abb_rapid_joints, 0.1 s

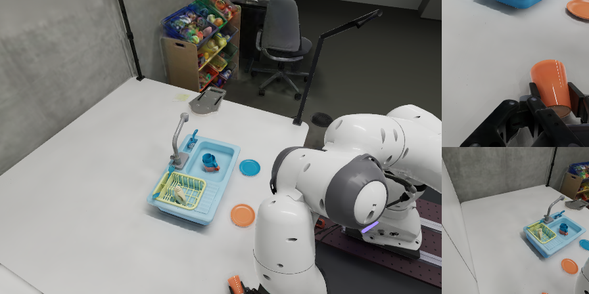R joints 37 70 35 -102 -86 85 -8, 326 344 22, 61 -63 -48, -71 -70 1, 36. Camera 295 543 907, 27 -62 -74, -92 -40 0
MoveAbsJ [37.0,70.4,34.6,-101.6,-86.0,85.4,-8.0], vmax, fine, tool0;
g_MoveTo 35.9;

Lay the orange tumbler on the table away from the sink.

MoveAbsJ [36.7,70.1,34.5,-102.1,-86.3,85.8,-7.4], vmax, fine, tool0;
g_MoveTo 62.3;
